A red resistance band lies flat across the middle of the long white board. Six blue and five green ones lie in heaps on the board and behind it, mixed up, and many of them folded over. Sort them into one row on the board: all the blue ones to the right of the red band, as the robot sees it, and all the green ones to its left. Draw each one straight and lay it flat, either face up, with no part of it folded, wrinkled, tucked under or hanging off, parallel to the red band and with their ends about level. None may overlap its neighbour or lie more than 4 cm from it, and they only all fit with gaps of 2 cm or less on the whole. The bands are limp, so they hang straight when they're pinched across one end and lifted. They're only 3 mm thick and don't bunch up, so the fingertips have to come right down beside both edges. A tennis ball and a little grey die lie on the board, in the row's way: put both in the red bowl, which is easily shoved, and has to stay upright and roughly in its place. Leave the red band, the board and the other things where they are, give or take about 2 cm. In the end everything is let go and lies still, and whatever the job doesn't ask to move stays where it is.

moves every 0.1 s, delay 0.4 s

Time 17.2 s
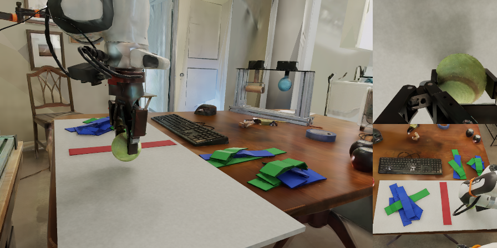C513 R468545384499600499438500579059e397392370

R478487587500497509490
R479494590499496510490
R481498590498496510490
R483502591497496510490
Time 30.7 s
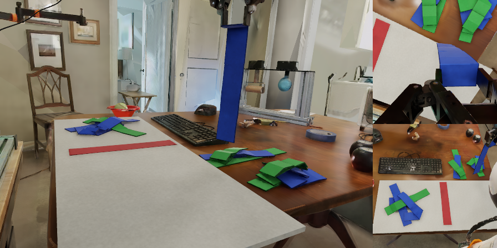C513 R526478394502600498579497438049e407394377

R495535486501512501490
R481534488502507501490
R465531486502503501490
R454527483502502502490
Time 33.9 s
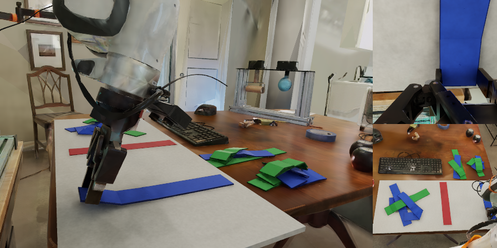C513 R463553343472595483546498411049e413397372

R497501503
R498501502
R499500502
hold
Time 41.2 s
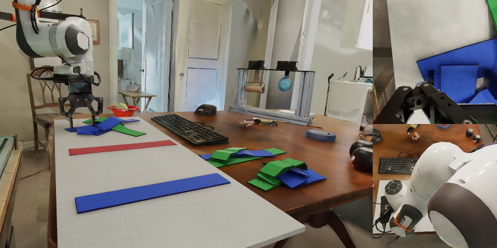C513 R413556461504600494585500552067e395397403

R498503503500501500472
R498502503500500500481
R498502502500500500487
R498502502500500501487
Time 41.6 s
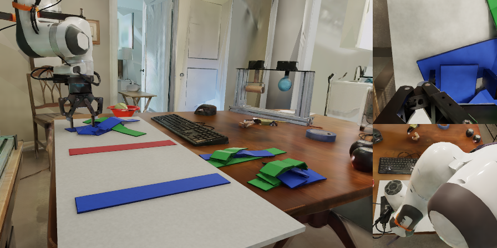C513 R413556461504600494585500552059e395397403

R498502502500500501487
R498502502
R498502502
R498502502
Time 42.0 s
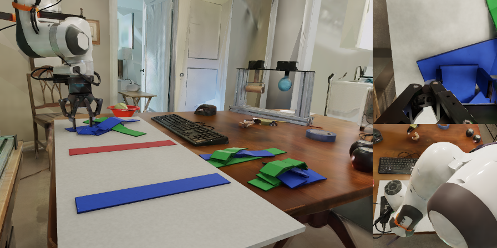C513 R413557461504600494586500551049e395397403

R498502502
R498502502
R498499502
R498496502
R499487501
R500478499501499501490
R501462496
R503449491
R506432485501497501490
R507421480501496501490
R508410474502495501490
R507403470502495501490
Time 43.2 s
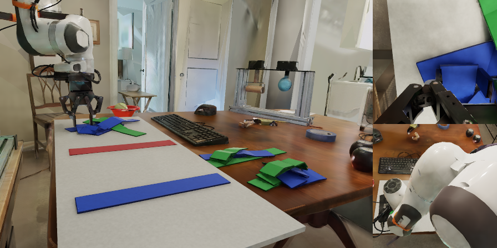C513 R412553463503600495586500551049e393396400

R507399466503495501490
R506397465503495502490
R508400466504493503490
R509404468504492503490
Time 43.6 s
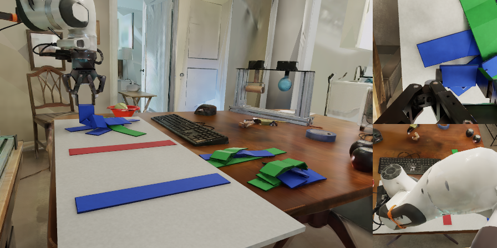C513 R415533462503600495585501553049e384391382

R516416471503489504490
R522426472502486504490e479513464
R535440474501481504490e489508481
R546450474501478503490
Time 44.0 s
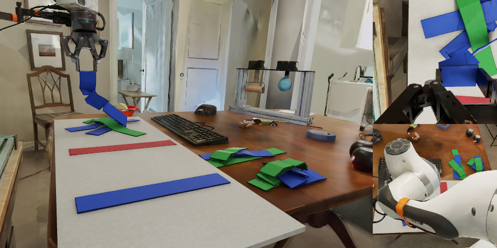C513 R421501455504600497582499558049e373392356

R559462475500473502490
R567471475499470502490
R576483476498466502490
R583493478497463502490
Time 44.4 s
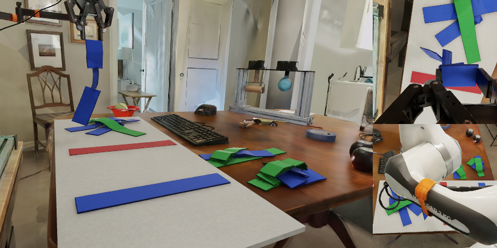C513 R428482450502600500574498567049e369395346

R589499480496461502490
R593502483496459502490
R595502486497458501490
R596502489498458500490
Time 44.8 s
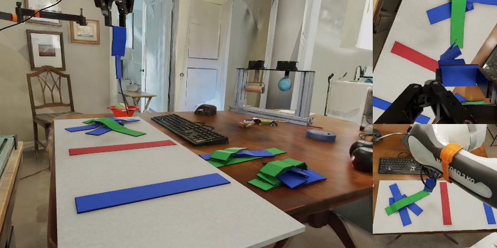C513 R449474444502600503551497586049e374394348

R591505491498460500490
R586507493499462501490
R575514496500466502490
R568520497500469502490
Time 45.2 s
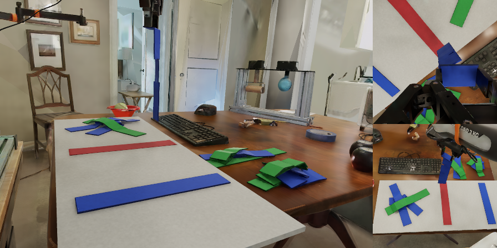C513 R477475437501600501514499599049e385391359

R555527496501474501490
R545531494501478501490
R527534491502483501490
R512534489502487501490
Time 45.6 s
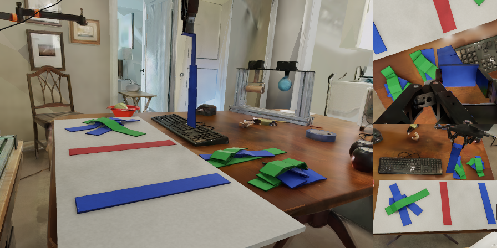C513 R501479433501600499479501598049e396392375

R493533486503491502490
R477533484504494502490
R461529480504496503490
R450524475504497504490
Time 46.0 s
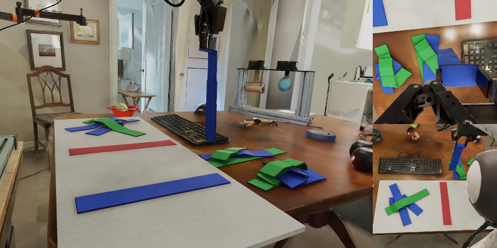C513 R513489431501600497459504591049e404395387

R438520469503497505490
R430514468503498506490
R425513467502499506490
R422515468502499507490
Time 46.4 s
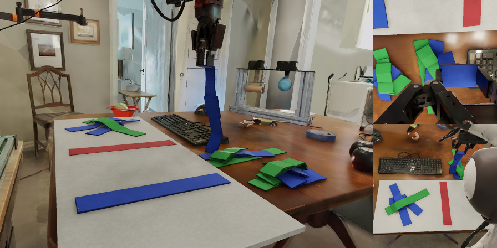C513 R510500426499600495455504589049e405395387

R421521468501499508490
R421525468501499509490
R423531468500500509490
R426536469500500509490e474498471
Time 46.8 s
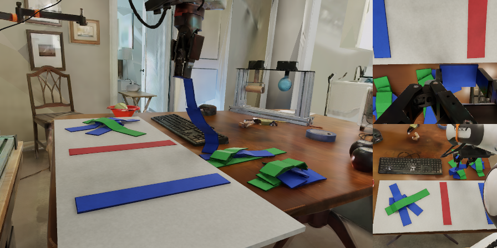C513 R494508416492599491454505589049e399392378

R431540471500500508490e479499478
R436544473500500506490
R442545475501500504490
R445545477501500503490
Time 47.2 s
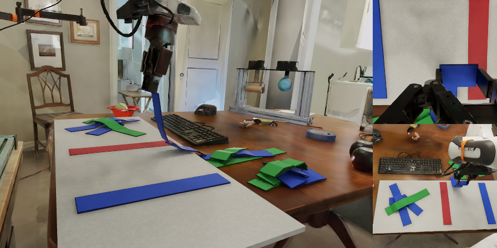C513 R474517406482598487454503589049e394391368

R451543480
R457542481502500502490
R464538483
R470535484
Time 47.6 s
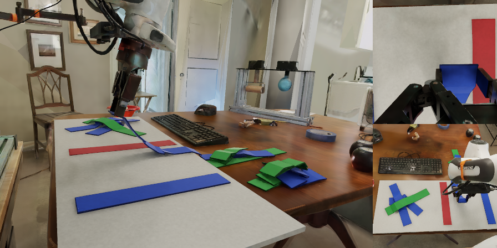C513 R457532398475595484454502589049e393391366

R477530487
R481526489
R485520491
R488515494
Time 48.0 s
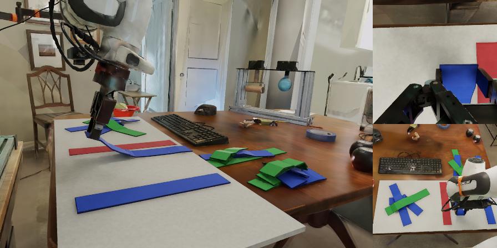C513 R445544393473595484454502589049e394391368

R490510497
R492507499503500501490
R493504500503500501490
R493502501503500501490
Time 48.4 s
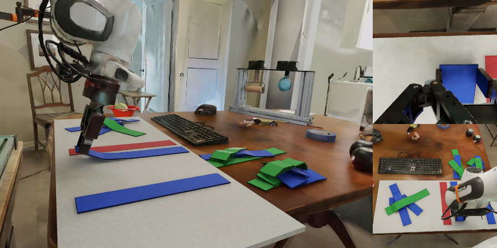C513 R441552390473595483454503589049e398392373

R493501501504500501490
R493501502504500501490
R493501502504500501490
R494501501503500501490
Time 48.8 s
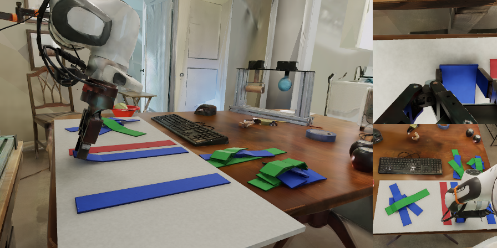C513 R440553389473595482453503588049e399392375

R496500500
R498499500
hold
hold
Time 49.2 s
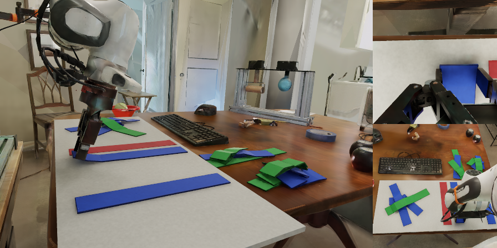C513 R439554389473595484453502588049e400392375

R500498501
R500498502
R500498502
R500498502
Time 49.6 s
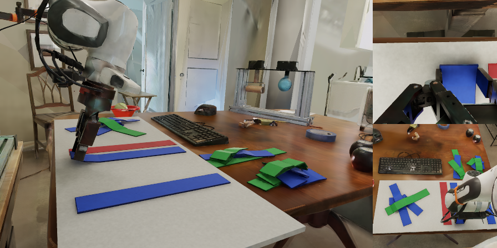C513 R439554389472595485453501588049e400392375

hold
hold
hold
hold
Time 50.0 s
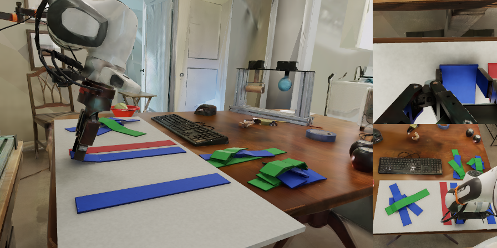C513 R439554389473595485453500589049e399392374

hold
R499500499499500500514
R499500499499500500509
R499500499499500500509
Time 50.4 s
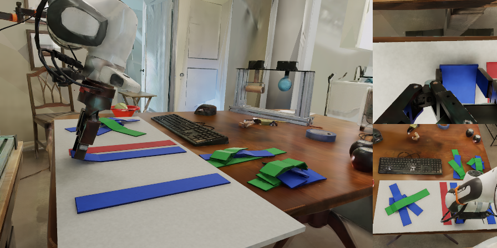C513 R439554389473595486454500589049e399392374

hold
R500495499500499500500
R500490499500498500500
R501480502501493500500
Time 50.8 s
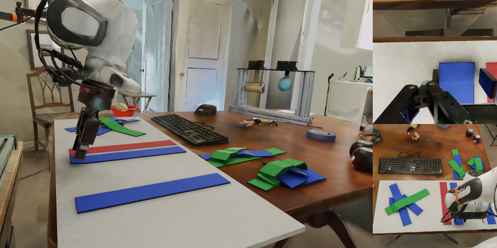C513 R439554389473595486453500588058e399392374

R502472505503489500500
R506466515504481499513
R510464523505474498513
R514471534505464498511
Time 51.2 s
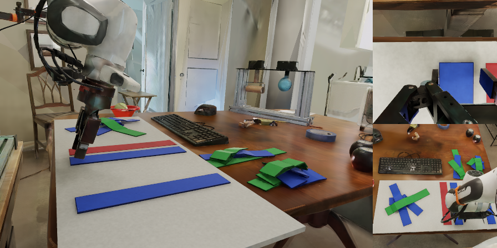C513 R439553389473595485452500587058e397392372

R518478542504457498500
R520487549501452499500
R522493552498450499500
R524497552497449500500
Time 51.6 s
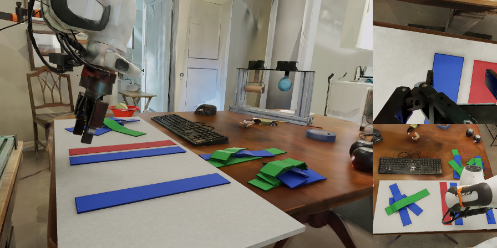C513 R440545394477596484436497577070e391391365

R526501551496448502500
R528505551498448503500
R529507553500449504500
R529510556505449506500
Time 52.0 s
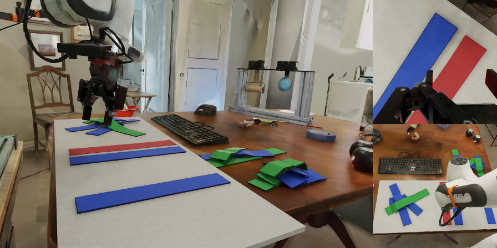C513 R444539409488598481409497540071e389391365

R528512559508450507500
R528514560510450506500
R528515560512449505500
R526519556511453503500
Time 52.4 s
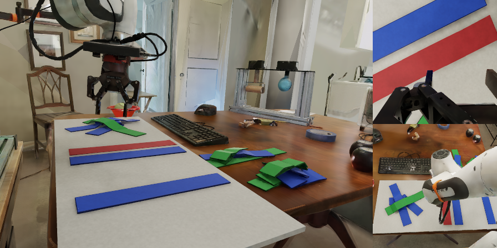C513 R450537424497598479401495490071e393391375

R524523552510457501500
R521532541507465499500
R518540532505472499500
R515546520503482499500
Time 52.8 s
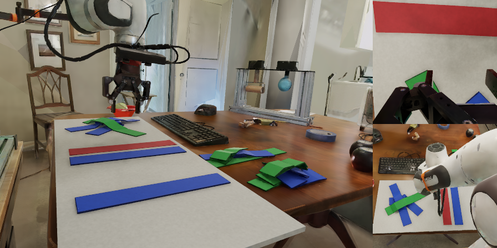C513 R456538440498600491418493443071e397392385

R513549512501489499500
R511543508500494498500
R509537506500496498500
R508527506500497499500
